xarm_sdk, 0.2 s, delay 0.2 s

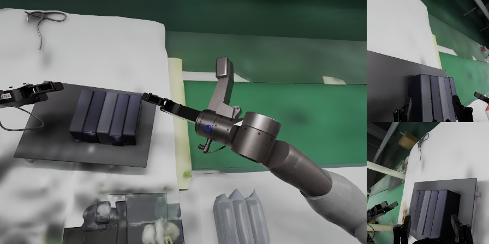R 483 177 208, 59 69 -41, 14 -59 -79, 70. L 516 429 204, 59 -63 -50, -14 -69 71, 70. Camera 149 197 682, 50 -15 -85, -8 -99 13
right.set_servo_cartesian([483.4, 176.7, 208.0, -117.5, -26.8, -27.5])
right.set_gripper_position(848)
left.set_servo_cartesian([516.4, 428.9, 204.2, 124.9, -30.0, 24.0])
left.set_gripper_position(850)

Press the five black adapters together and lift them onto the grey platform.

right.set_servo_cartesian([485.2, 174.8, 212.9, -117.5, -27.1, -27.8])
right.set_gripper_position(849)
left.set_servo_cartesian([517.2, 430.8, 209.0, 125.1, -30.4, 24.1])
left.set_gripper_position(849)
